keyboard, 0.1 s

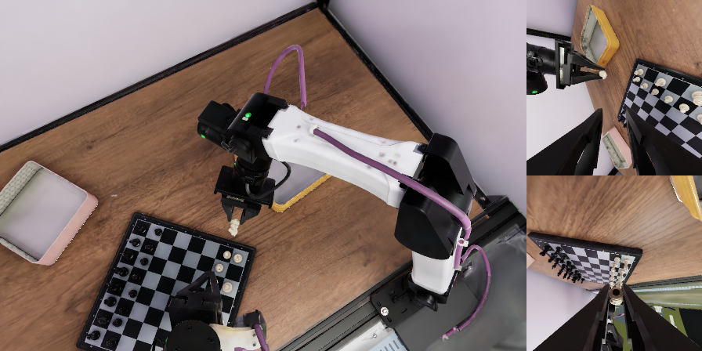R -41 632 147, -24 85 -46, 96 15 -22, 17. L -77 571 20, 11 67 73, 0 74 -68, 29. Camera 750, 1 94 34, 100 -2 0

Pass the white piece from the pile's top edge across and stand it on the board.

R> a2 r2 s7 k1 x6 L> d1 f1 w1
